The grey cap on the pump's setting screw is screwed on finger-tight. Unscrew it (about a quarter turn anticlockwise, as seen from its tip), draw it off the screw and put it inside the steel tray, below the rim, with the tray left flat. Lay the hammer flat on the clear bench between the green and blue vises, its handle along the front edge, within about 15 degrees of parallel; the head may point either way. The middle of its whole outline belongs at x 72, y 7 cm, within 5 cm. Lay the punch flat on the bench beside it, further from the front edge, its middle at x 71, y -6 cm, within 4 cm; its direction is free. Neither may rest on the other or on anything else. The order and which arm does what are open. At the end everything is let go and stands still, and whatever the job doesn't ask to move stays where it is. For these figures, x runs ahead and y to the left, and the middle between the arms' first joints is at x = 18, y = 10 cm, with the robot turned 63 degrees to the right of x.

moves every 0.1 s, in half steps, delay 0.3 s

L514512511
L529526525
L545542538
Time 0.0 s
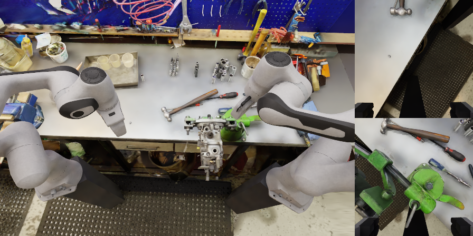C564 R574695354497600500574502568078e655615268 L442701347498600499547500412079e342613293

L556558549
L564568559497502505495
L569572567497502505495
L570574570497502508500
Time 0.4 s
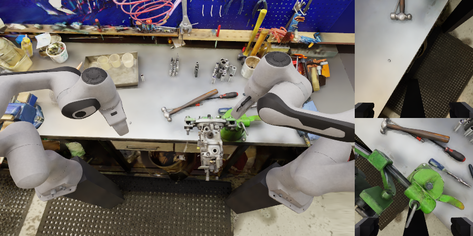C564 R574695354497600500574502568078e655615268 L445703349501600500547500412078e345612295

L568572569497502508500
L568570569499504506500
L568570569500504504500
L566570568500504504496
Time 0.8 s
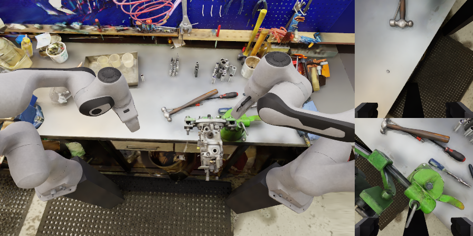C564 R574695354497600500574502568078e655615268 L454711356501600500548499412070e360607303

L566570568500504504500
L566570568500504504500
L567570566500504504500
L567570566
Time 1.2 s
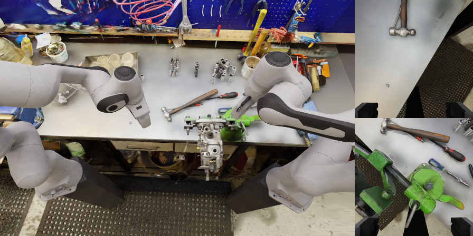C564 R574695354497600500574502568078e655615268 L464719364501600500547499412067e375607312

L567572566
L567572566
L566572565
L549556550
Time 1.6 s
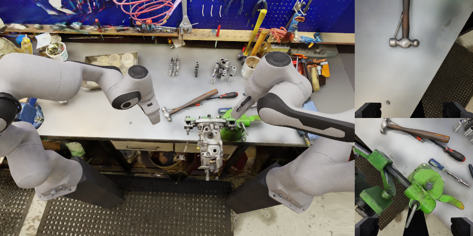C564 R574695354497600500574502568078e655615268 L473727372501600500547499412063e389609321

L545552545501502503496
L540546542
L537542539
L532538536500504500505
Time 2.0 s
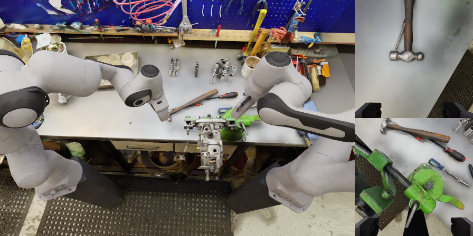C564 R574695354497600500574502568078e655615268 L481735379500600500547500412063e400614327

L528536531
L522534528
L520530524
L519528522
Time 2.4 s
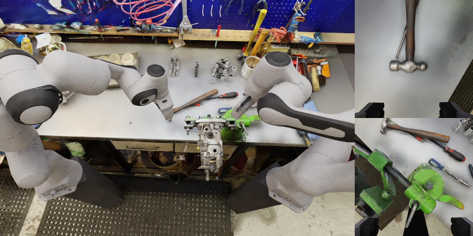C564 R574695354497600500574502568078e655615268 L486739383500600500546500411058e406618331

L518528521
L518528521
L516528520
L513524517
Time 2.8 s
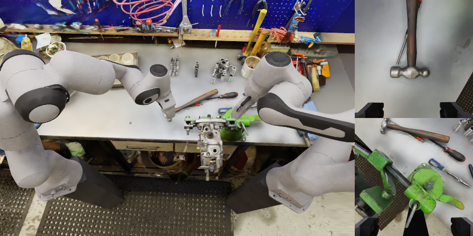C564 R574695354497600500574502568078e655615268 L488741385501600501546500411058e409620333

L510522514
L507518511
L505516510
L504516509
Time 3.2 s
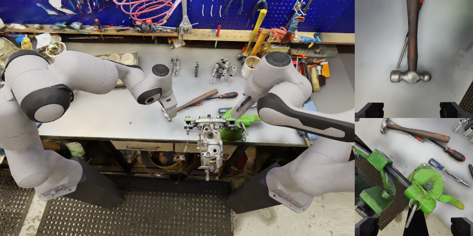C564 R574695354497600500574502568078e655615268 L490743386500600501546500411058e410621334

L504516509
L503514507
L504512505
L503506502
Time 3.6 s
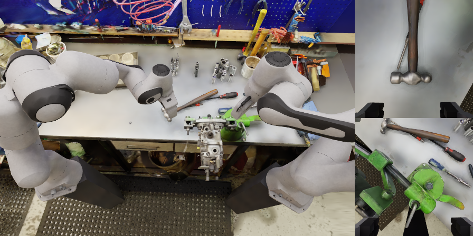C564 R574695354497600500574502568078e655615268 L490743387500600501546500411058e411622334

hold
L502498497
L500496496
L500496496
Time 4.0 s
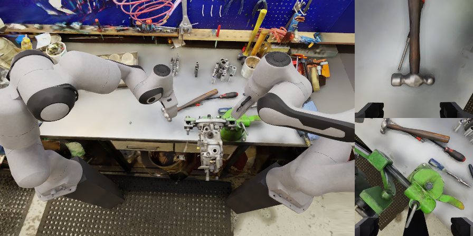C564 R574695354497600500574502568078e655615268 L490745388500600500545500411058e412623336

L499496494
L498496496
L498496496
L498496496
L497496498
L497496498
L497496498
L497496498
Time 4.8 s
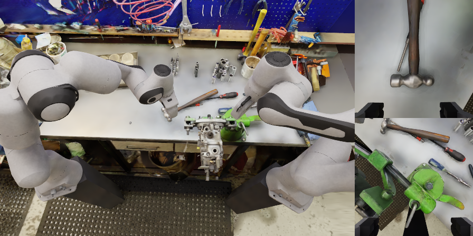C564 R574695354497600500574502568078e655615268 L491745388500600500545500411058e412623336

L497496498
L497496498
L497496498
L497496498
L497498498
L497500498
L497500498
L497502498
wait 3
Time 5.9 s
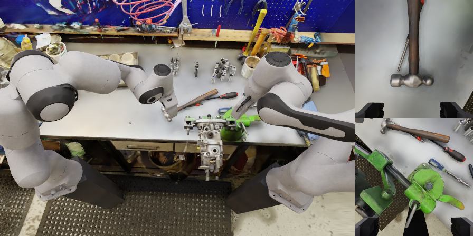C564 R574695354497600500574502568078e655615268 L491745388500600500545500411058e412623336

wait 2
L516512508
L533526516
L551542525500500500495
L570558535500500500495
L577572539499500502494
L576580541
L563586535
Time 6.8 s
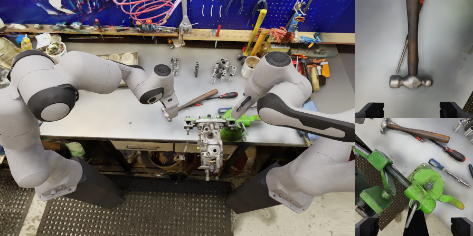C564 R574695354497600500574502568078e655615268 L492745388501600500545500411053e413624336

L550584529
L538568522
L530556516
L525546513
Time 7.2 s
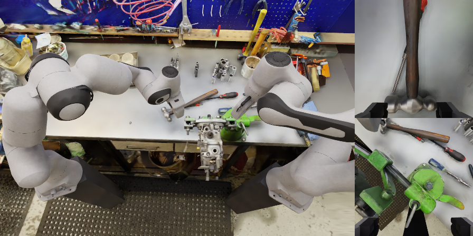C564 R574695354497600500574502568078e655615268 L499753392500600500545499411050e420631340

L522544514
L520544513
L520538513
L520540513
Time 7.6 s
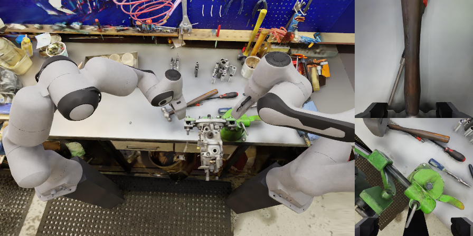C564 R574695354497600500574502568078e655615268 L501760392500600499545499411050e424636342

L520540513
L519540512
L519542512
L520542510
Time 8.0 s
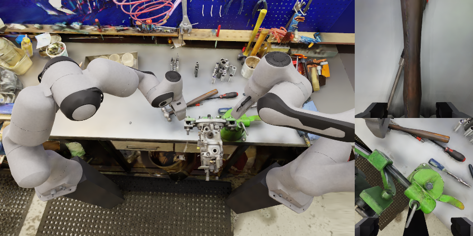C564 R574695354497600500574502568078e655615268 L501762393500600499545499411050e424637343

L520538510
L521532511
L520526513
L520524513
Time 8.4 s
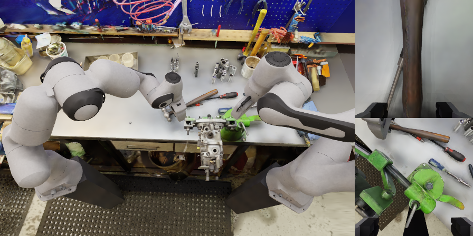C564 R574695354497600500574502568078e655615268 L501765392500600499545499411050e425639343

L519524512
L517524511
L515522510
L512518507
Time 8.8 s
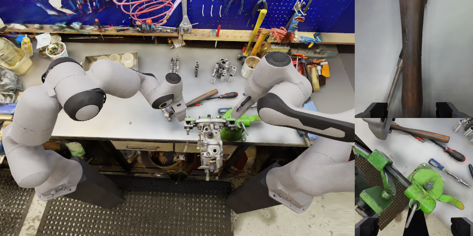C564 R574695354497600500574502568078e655615268 L501765393500600499545499411050e426640344

L508510505
L503500502
L500494500
L498492499
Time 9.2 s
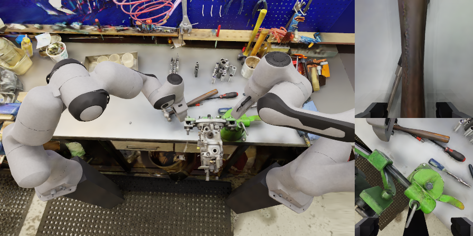C564 R574695354497600500574502568078e655615268 L503769394500600499545499411050e428642345

L497492498
L495494497
L495494497
L495494497
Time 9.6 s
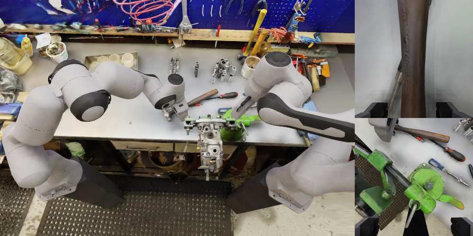C564 R574695354497600500574502568078e655615268 L504769394500600499545499411050e428643345

L495494497
L495494497
L495494497
L495494497
L495494497
L493496496
L493498496
L495500497
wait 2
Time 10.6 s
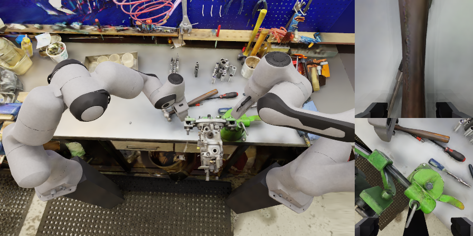C564 R574695354497600500574502568078e655615268 L504768394500600499545499411050e428643345

hold
hold
L500500500503500499460
L500500500503500499460
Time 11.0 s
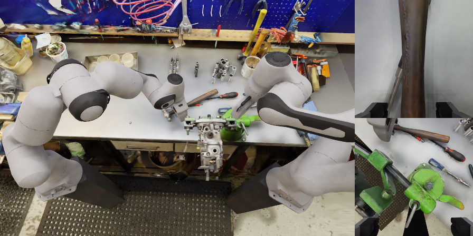C564 R574695354497600500574502568078e655615268 L503768394500600499545499411050e428642345

L502500501503502499465
L502500501503502499477
L502500501503502499477
L502500501503502499477
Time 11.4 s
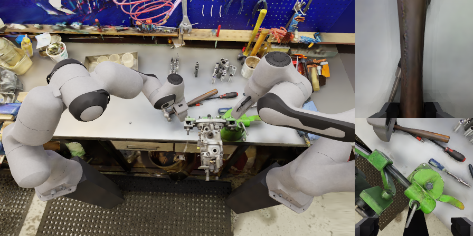C564 R574695354497600500574502568078e655615268 L503768394500600499545499411024e428642345

L502478501
L502456501
L502428501
L500404504
L497416505
L494440506
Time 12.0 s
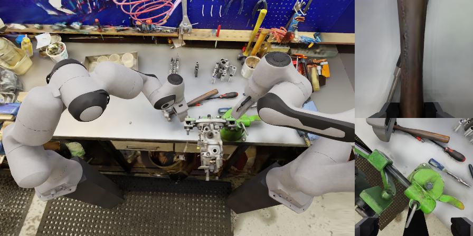C564 R574695354497600500574502568078e655615268 L504767393500600499545499411024e427641344

L493466503
L493486503
L497492505
L499492506
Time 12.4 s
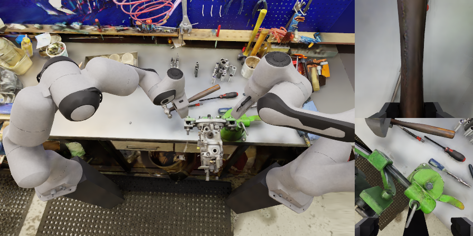C564 R574695354497600500574502568078e655615268 L504757393501600500545500411024e424636342

L502490508
L503490507
L504490505
L505492503
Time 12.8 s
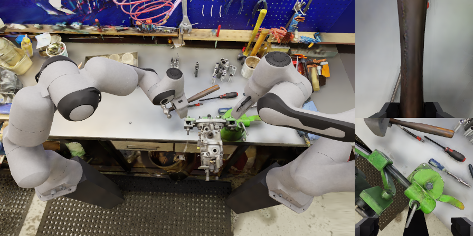C564 R574695354497600500574502568078e655615268 L503757393501600500545500411024e423636342

L505496503
L503500502
L503502502
L502504501
